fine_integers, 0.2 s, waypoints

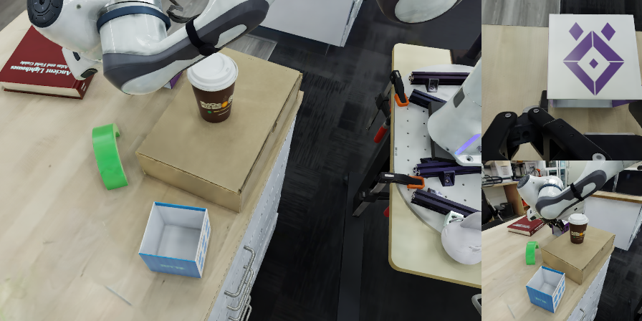R 716 44 55, -8 -55 -83, -99 14 0, 80. Camera 387 614 647, 11 -53 -84, -98 -21 0
71555,4404,5500,17356,-19972,5326,8043

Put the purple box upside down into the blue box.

71573,4685,6713,17312,-20169,5354,7026
